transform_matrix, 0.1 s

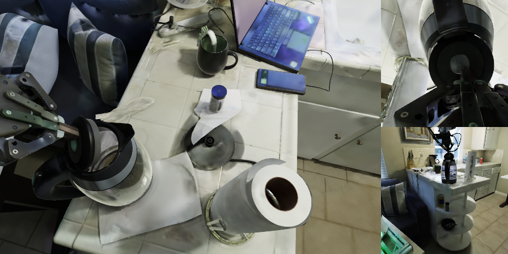R 656 -47 589, 40 9 -91, -20 98 0, 0. Camera 834 -187 876, 2 45 -89, 100 -3 1
matrix: -0.892 -0.200 0.404 0.656 -0.181 0.980 0.087 -0.047 -0.414 0.005 -0.910 0.589; gripper: 0.000

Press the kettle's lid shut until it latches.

matrix: -0.886 -0.200 0.418 0.690 -0.181 0.980 0.084 -0.036 -0.427 -0.001 -0.904 0.564
